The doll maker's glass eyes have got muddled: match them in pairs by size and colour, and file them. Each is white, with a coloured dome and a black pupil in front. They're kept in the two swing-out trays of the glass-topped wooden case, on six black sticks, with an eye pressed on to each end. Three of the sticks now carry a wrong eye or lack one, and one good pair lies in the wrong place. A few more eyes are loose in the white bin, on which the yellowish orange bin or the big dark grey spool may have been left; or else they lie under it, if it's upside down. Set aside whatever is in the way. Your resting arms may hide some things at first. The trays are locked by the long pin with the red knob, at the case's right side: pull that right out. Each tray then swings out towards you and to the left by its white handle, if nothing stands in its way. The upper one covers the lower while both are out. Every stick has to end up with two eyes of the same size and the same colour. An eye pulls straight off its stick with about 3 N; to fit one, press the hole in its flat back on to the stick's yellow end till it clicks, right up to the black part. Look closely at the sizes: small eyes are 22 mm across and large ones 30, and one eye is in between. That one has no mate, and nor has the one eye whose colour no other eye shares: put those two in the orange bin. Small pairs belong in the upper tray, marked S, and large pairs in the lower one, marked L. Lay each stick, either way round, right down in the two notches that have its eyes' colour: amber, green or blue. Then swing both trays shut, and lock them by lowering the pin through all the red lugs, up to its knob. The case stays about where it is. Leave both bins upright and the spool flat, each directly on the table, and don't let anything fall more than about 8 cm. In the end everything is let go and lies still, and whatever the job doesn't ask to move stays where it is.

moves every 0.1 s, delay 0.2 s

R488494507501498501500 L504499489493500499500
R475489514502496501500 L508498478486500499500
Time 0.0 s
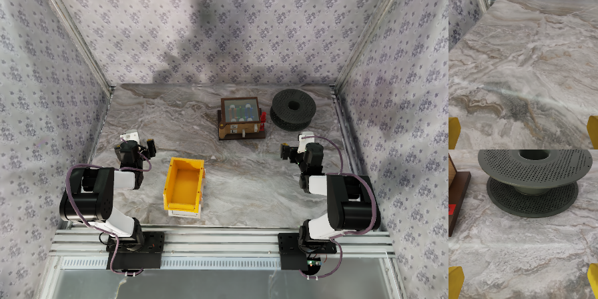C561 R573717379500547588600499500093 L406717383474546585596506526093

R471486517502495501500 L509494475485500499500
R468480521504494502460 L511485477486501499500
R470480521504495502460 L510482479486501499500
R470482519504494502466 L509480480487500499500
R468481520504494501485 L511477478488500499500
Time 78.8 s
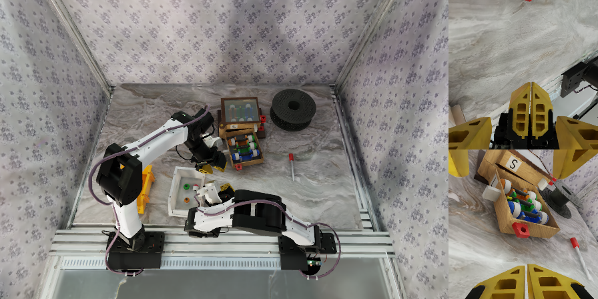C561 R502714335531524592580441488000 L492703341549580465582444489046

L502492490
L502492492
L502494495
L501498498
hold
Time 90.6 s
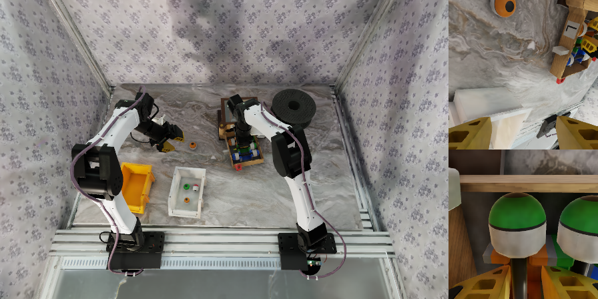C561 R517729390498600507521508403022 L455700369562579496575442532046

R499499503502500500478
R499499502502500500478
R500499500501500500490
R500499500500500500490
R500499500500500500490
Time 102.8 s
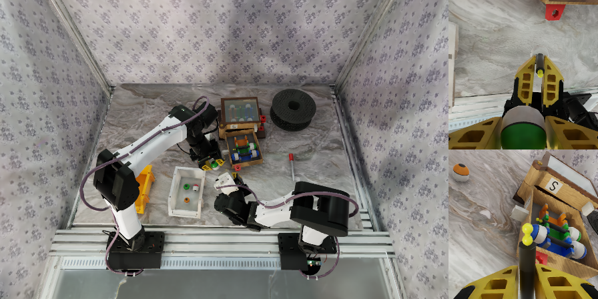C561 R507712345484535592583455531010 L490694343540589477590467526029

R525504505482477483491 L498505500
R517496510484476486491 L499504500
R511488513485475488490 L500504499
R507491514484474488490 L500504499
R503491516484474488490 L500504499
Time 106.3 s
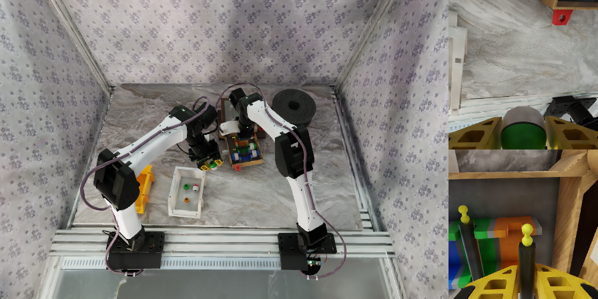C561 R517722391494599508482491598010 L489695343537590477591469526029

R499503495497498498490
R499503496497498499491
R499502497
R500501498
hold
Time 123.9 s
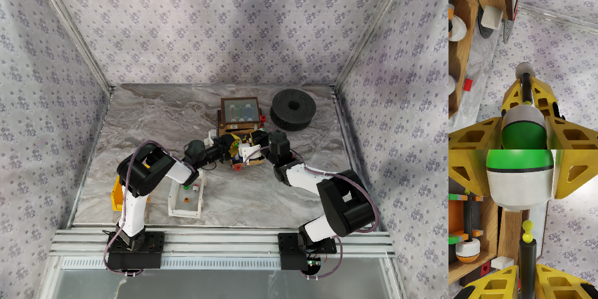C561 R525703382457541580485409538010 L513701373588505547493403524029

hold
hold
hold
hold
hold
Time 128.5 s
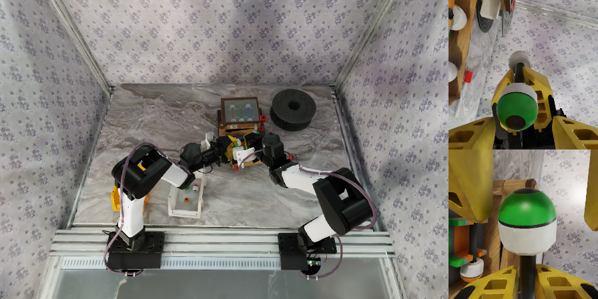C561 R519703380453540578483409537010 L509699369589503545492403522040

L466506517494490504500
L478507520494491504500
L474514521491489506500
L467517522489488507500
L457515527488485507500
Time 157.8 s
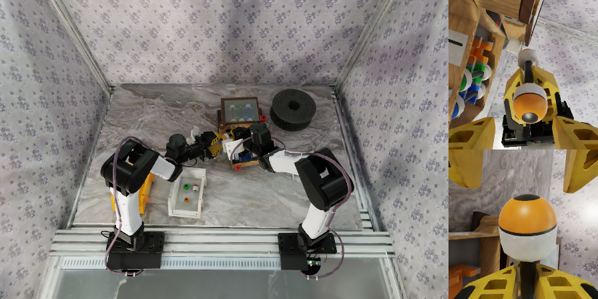C561 R506709389442545568485412545010 L493704377587514547497406533041

R502501497496501498491 L471496519494489504500
R505504493490503496491 L467491522494486504500
R507506490486504494491 L462484526495484504500
R508507487482504491490 L472483521498487503500
R508505485481504490491 L484487513499492502500
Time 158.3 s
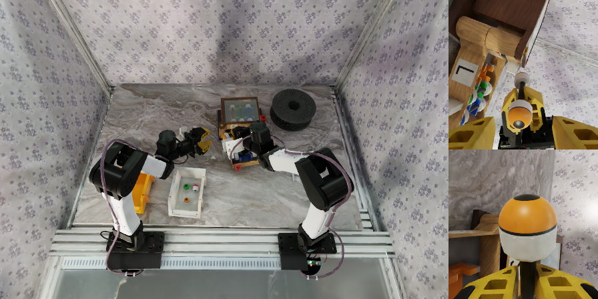C561 R507710389445549567484415550010 L481704384580520557496408538041

R509511484478505488491 L493491506500496502500
R512520481475505486491 L495490504501497501500
R514522479473506483491 L496487504502497500500
R515524477470506482491 L496485505503498500500
R515527477469506481491 L497486504503498500500
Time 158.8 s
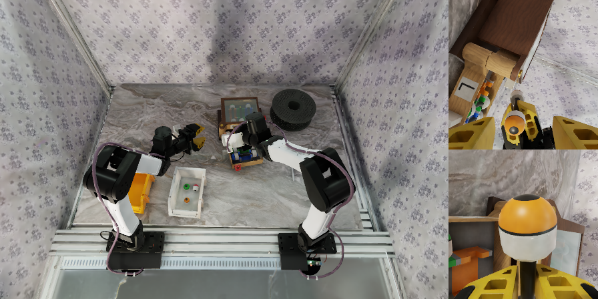C561 R510709390456567560480428566010 L478705386576524560496409541041

R516533474468506481491 L498489504
R518537471467507480491 L498495502
R519536469467507480491
R519534470467507480490
R520533469467507480491
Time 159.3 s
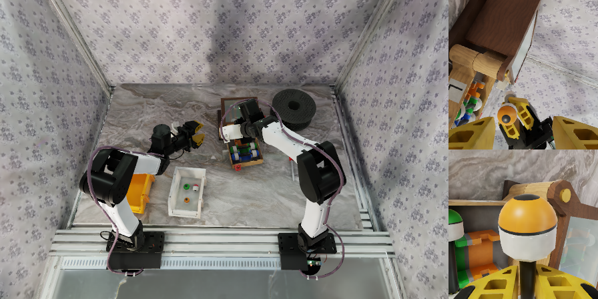C561 R512711391472586544478450584010 L477701388575522562495408539041

R521532470467507481491
R523532471467507481491
R520530473472505484491
R517526474477503487491
R517522474481502489491
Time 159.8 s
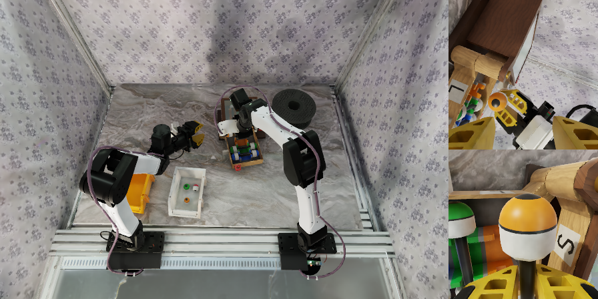C561 R513716393486596523480474595010 L477701388575523562495408539041

R515518478484502490491
R513517481485501491491
R512518482486501492491
R512519482486501492491
R513519479486501492491
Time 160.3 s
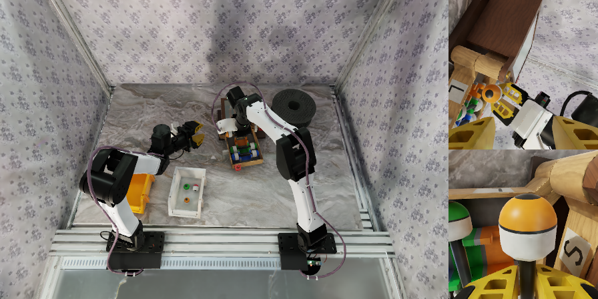C561 R513719395490598518481481596010 L477701388575523562495408539041

R513517477487501493491
R513515476487500493491
R513514477488500493491
R513514477488500493491
R513515477488500493491
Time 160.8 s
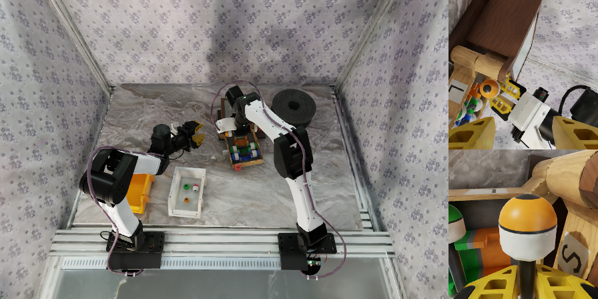C561 R513719395491598516481482597010 L477701388575523562495408539041

R512513478489500494491
R510510481491500495491
R508505485493500496491
R506504489495500497491
R504503492496500498491
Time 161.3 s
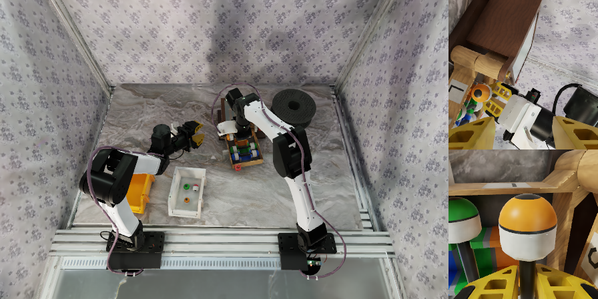C561 R515722391495599509481490598010 L477701388575523562495408539041

R502503495
R501502498
hold
hold
hold
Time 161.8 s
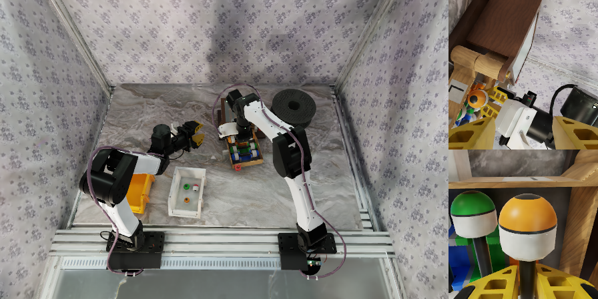C561 R516723389497600506481494598010 L477701388575523562495408539041

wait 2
R499508504502500502491
R498515507503500504491
R500520505502500503491
R500518506502500503491
R498514505502500502491
R498516503
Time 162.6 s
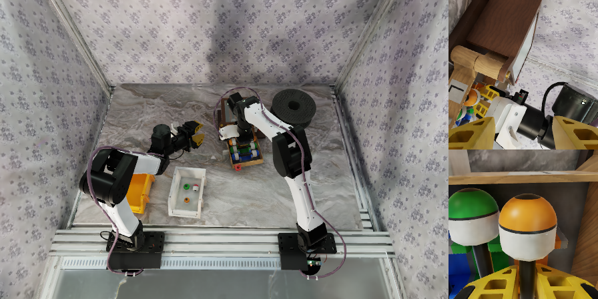C561 R518727389498600505481495598010 L477701388575523562495408539041

R497516500
R497515498
R497515497498499502490
R496515497498499502490
R496515497498499502490
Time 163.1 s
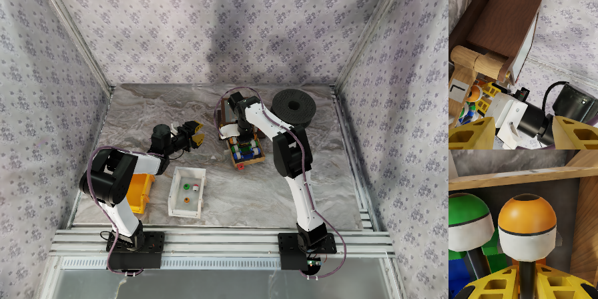C561 R518727391498600507482493598010 L477701388575523562495408539041

R496515497498499502491
R496515497498499502514
R497515497498499502508
R496515497498499502506
R496508499
R496501500
R497499500
R498499500
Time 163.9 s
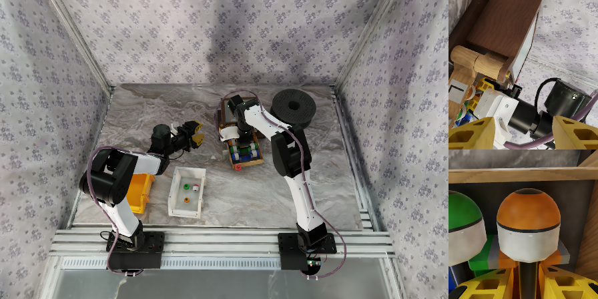C561 R517731390497600506482494598018 L477701388575523562495408539041

hold
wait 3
R501484498
R503470495
R503466495
R503455495
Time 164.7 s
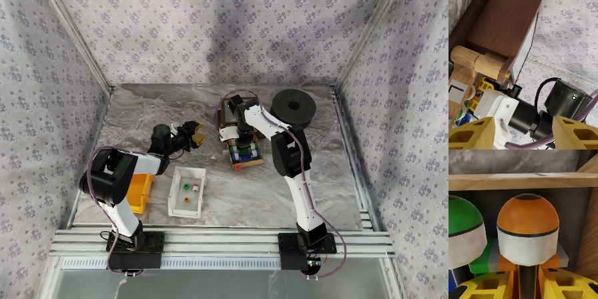C561 R517731390496600505482494598018 L477701388575523562495408539041

R503446497
R512446498505503500500
R522451498508507498500
R535453499512511499500 L508509499500500508500
R544454503515514500500 L516518498499500516500
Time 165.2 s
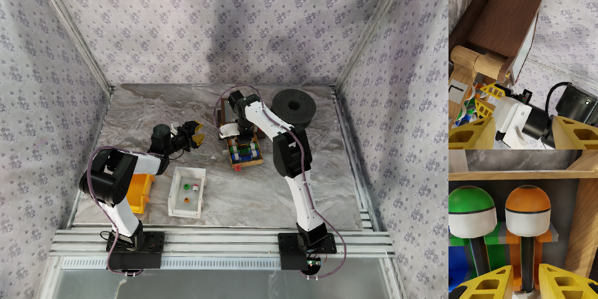C561 R518723389497600505482495598018 L477701388575523562495408539041

R535460508516513501500 L515519498499500516500
R533460511517513501500 L517516498498500517500
R533462507516512500500 L513514499499500518500
R539462502515513500500 L515512500499500520500
R534464504514512500500 L512510499499500517500
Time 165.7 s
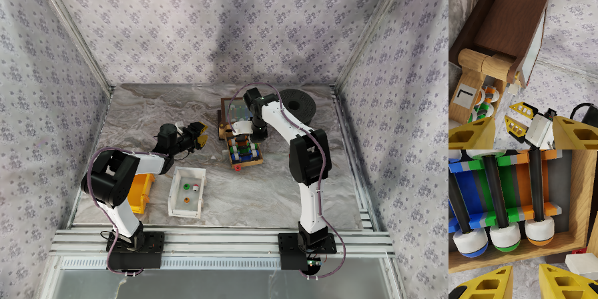C561 R532715386498599512495488599018 L482703387571531563509407536041

R535463504514512500500 L512517498498500518500
R536464503514513500500 L511524498497500519500
R542465498514514499500 L514527498497501521500
R535466501513512499500 L511526498496500518500
R535465502514512499500 L510528497496500519500
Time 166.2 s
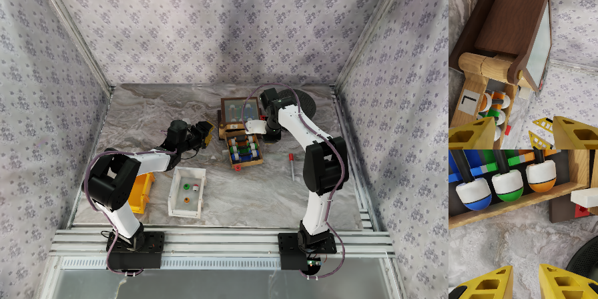C561 R546710382499598518508482598018 L488703388566540563526408531041

R536466501514512499500 L510531497495500521500
R544467497514514499500 L513530497496501523500
R536469500513512498500 L510529497495501520500
R535468501514511498500 L509532496495500521486
R537469500515510498500 L509534496495500522486
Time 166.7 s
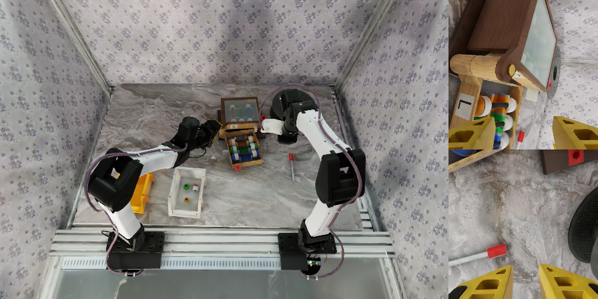C561 R560704379502597525521475594018 L494702388560547564541412526041

R544469497515511498500 L513533496496501524493
R536470500514509498500 L508531495496501520500
R533469502515508498500 L507530495497500522500
R535471500515509499500 L508532495497500524500
R539471497514510500500 L512531496497501525500
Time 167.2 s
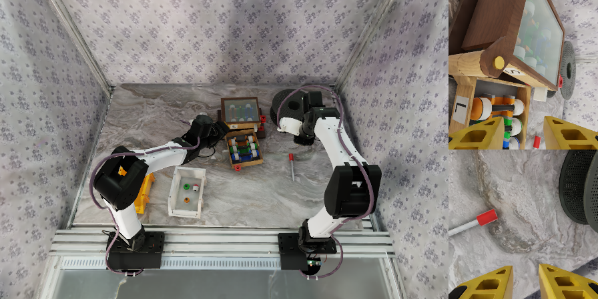C561 R573700376506594532533468589018 L499704388553554565555420522027

R544468498516511500500 L512531495497501525500
R542468499516510499500 L509532494497500526500
R541471498516510499500 L508533494497500527500
R529474501514507498500 L503532493496500523500
R530477500512507498500 L502532493496500522500
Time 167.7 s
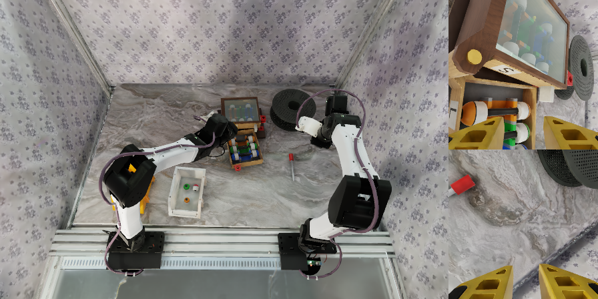C561 R591696372511592539548461579018 L507704389543561567571431517027

R533480499511508498500 L502532494496499523500
R541482496510510498500 L507531495497500525500
R535481497510509497500 L506531493497500522500
R519480502509504496500 L506532491497501526500
R506480505509500496500 L508533492498501530500
